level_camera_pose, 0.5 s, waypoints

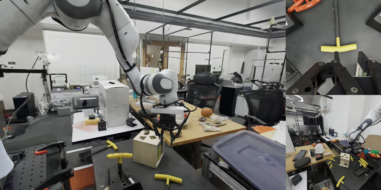R 112 360 583, -4 96 -28, -95 5 31, 40. Camera 547, 0 21 98, 100 0 0
R528590396496596472405505531040

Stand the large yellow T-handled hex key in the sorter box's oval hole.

R530625388492596472403499524040
